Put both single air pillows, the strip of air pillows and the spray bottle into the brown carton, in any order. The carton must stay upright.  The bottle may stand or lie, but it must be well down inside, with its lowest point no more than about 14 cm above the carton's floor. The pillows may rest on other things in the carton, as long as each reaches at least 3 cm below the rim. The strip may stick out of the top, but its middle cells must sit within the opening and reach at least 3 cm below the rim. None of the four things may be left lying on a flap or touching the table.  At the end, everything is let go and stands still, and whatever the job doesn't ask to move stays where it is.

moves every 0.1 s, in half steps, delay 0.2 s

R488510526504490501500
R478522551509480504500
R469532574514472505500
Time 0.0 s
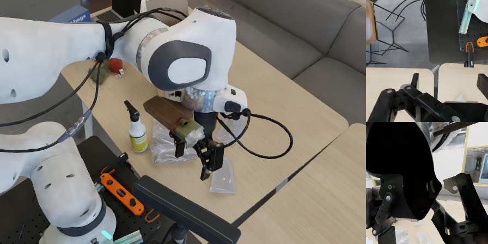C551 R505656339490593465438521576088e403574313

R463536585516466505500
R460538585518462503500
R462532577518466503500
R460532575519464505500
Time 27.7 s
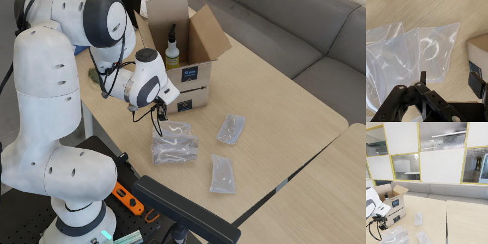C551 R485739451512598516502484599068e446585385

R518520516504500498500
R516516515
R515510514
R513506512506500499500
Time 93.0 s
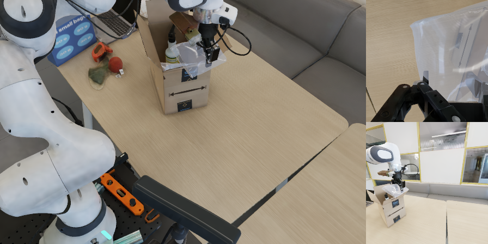C551 R519678459500600499455501589061e415601399

R498496499
R496496499
R496500499
R494500501
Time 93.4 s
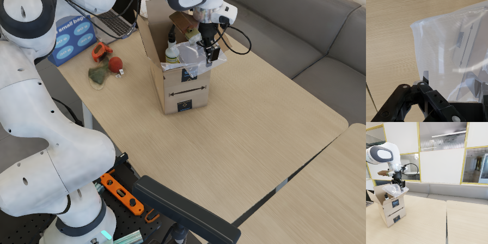C551 R519677459501600499455501589061e414602399

R494500501
R494500501
R485498529502506501490
R476494557502516501490
R470492585502522501490
R475494579502520501490
R480500583502520501490
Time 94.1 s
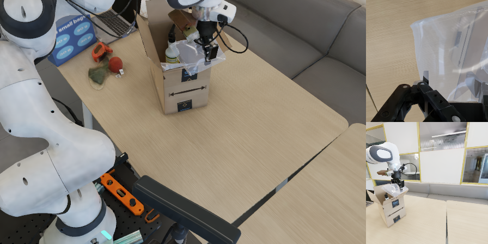C551 R516676463500600499460501592061e415602400

R487508586500524500490
R487512596500528500490
R495514579498522499490
R495534576498518499490
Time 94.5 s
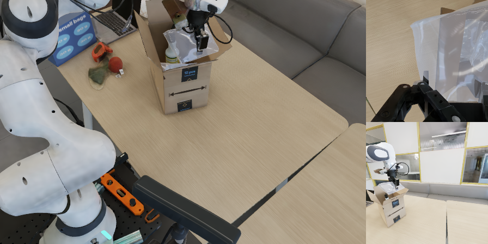C551 R511675475499600500470499595061e416604401

R494550578500516497490
R490564583500518497490
R495554569500514497490
R498562566500508497490
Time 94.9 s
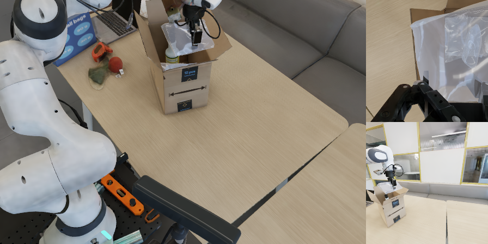C551 R508679484499600500478500598060e419608404

R499568567
R498576572
R504564561
R503568562504508495490
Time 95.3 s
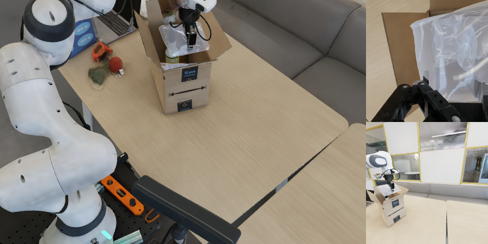C551 R505688492498600499481501598060e421614408

R502572567504514495490
R497580573504518495490
R500568563504516495490
R506576552504512495490
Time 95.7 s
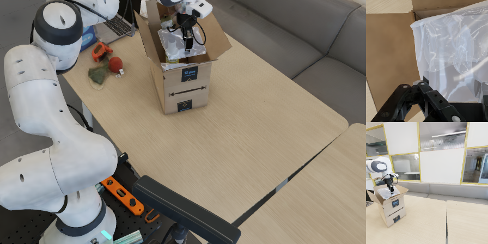C551 R503697498498600498486501599060e423620410

R508584546505508496490
R510594543505506496490
R509578537504506498490
R511582536504504498490
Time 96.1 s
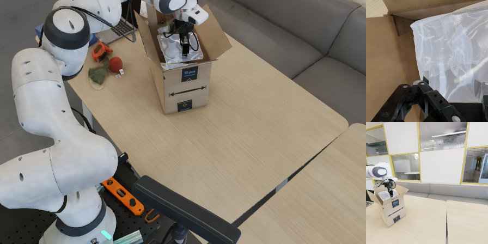C551 R502708502499600498490502599060e425627412

R509586537507504498490
R508590536507502498490
R507578533507502498490
R509572532505502496490
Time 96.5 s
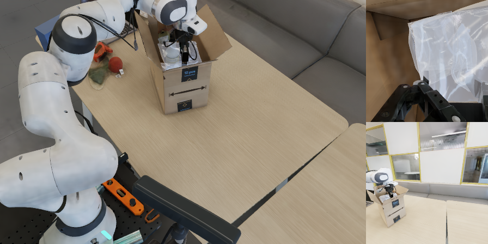C551 R502720504499600498491502600060e427633414

R509562532507502498490
R507554533507502498490
R507548530507502498490
R508540529506502499490
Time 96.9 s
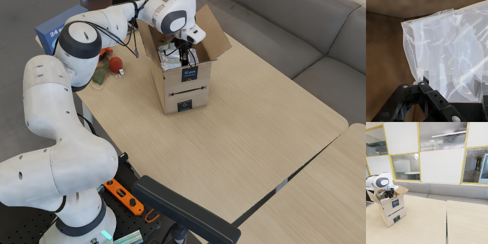C551 R502729505499600497491503600060e428638415

R507536528506502499490
R507532528507502498490
R508526526508502499490
R506526525508502499490
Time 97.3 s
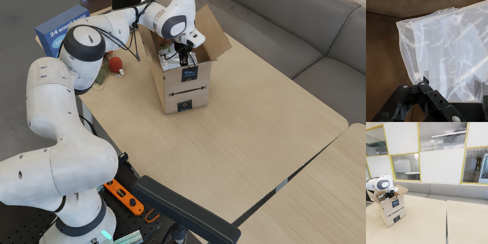C551 R502734506499600497491503599060e430641415

R506526525507504500490
R506522525506504499490
R507518523506502499490
R507516523507502498490
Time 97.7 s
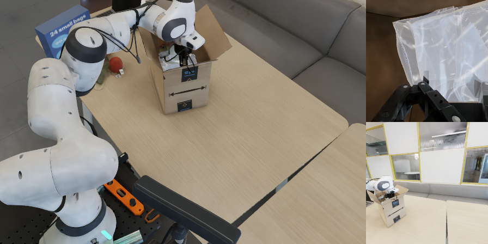C551 R502736507499600497491503600060e430642415

R506514522507502498528
R506512522508502499528e514502501
R506510522507502500528e516502499
R505508519506502499522
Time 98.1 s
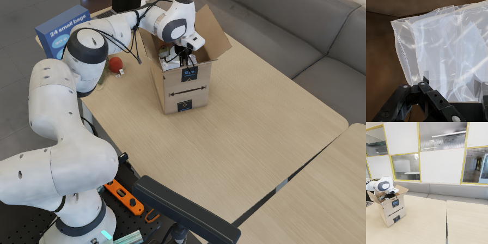C551 R502737507500600497491503600066e431643415

R505502514504502501512
R504498511
R501498506
hold
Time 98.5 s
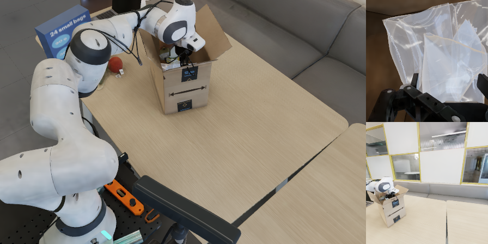C551 R503739509500600500492500600088e433644415

hold
hold
hold
hold
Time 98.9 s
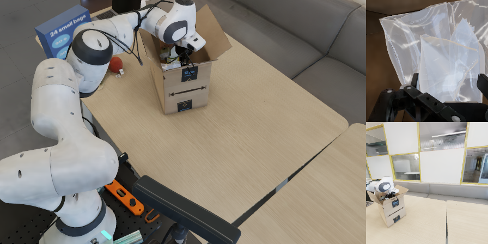C551 R503739510500600500492500600088e433644415

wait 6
R501502496
R501502496
hold
hold
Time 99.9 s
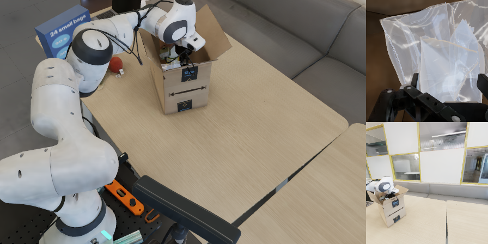C551 R503739510499600500492500600088e433644415

hold
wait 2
R500458500
R500416500
R498380499
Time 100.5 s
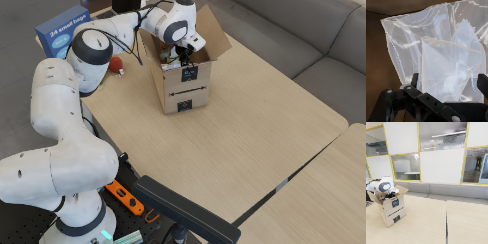C551 R503738510499600500492500600088e433642415

R494358495
R489354492
R487358488
R485364486
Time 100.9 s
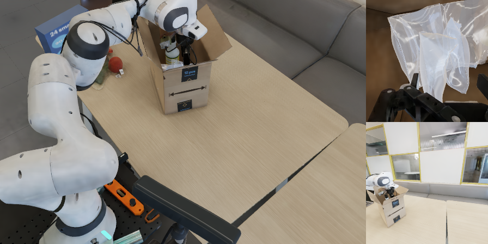C551 R504719511500600502492498600088e432634414

R484368485
R481370485
R478370486
R477370487
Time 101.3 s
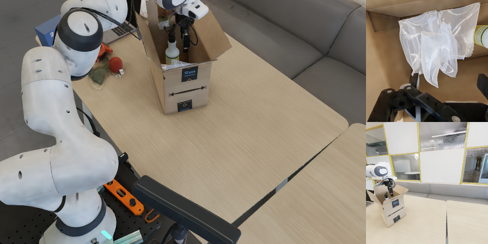C551 R502698510499600502491498600088e431624412

R476368492
R482408494
R487448498
R492484497494500498500
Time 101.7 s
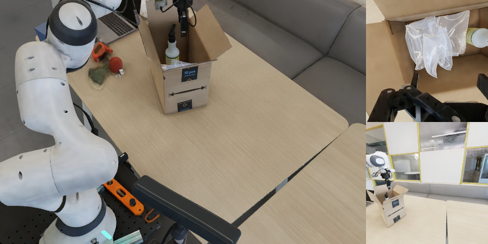C551 R500679509499600502491498600088e431617410

R497504498494500495500
R498508499494500495500
R497508500494500495500
R499506502495500496500
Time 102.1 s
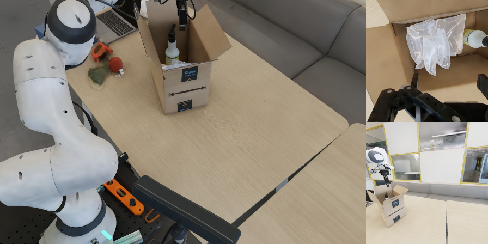C551 R499676509498600502491498600088e431615409

R502504501496500495500
R504500501
hold
hold
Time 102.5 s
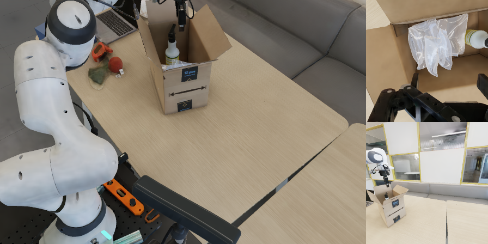C551 R499677509500600500491500600088e431616409

hold
hold
hold
R496500502
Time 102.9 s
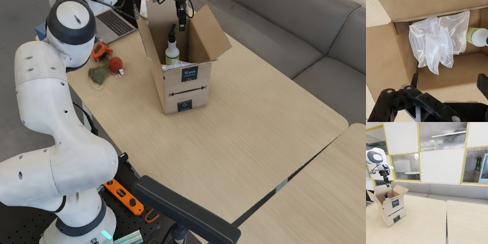C551 R499677509501600500491500600088e431617410

R496500502
R496500502
hold
hold
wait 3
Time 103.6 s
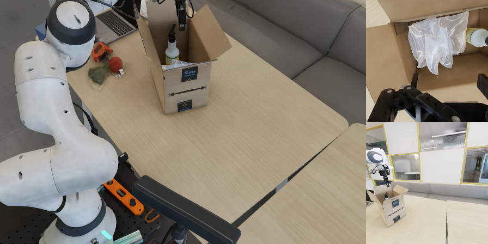C551 R499677509501600500491500600088e431617410

hold
hold
hold
hold
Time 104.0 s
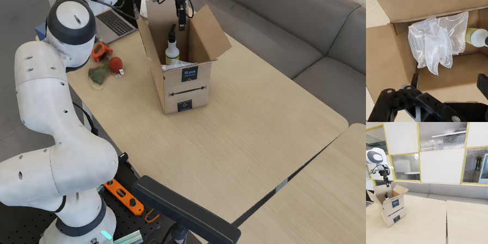C551 R499677509501600500491500600088e431617410

done
